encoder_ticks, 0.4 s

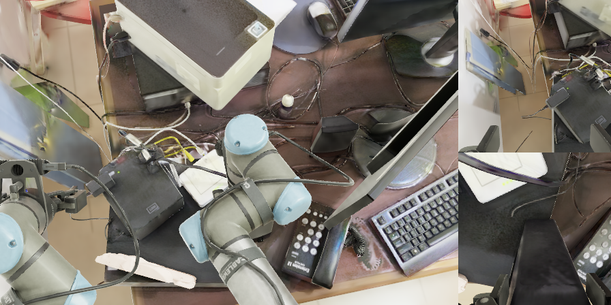R joints -59 -81 -110 -89 94 17, 377 -110 244, -16 -4 -99, 23 -97 0, 76. L joints -45 -53 -109 -85 72 41, 370 261 444, 50 3 -87, 1 -100 -3, 87. Camera 82 -57 1462, 33 -1 -94, -4 -100 0
1378,1126,793,1034,3118,2246,76,1535,1447,805,1076,2871,2512,87

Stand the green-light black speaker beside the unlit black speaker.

1378,1130,820,1003,3118,2246,36,1535,1447,805,1076,2871,2512,87
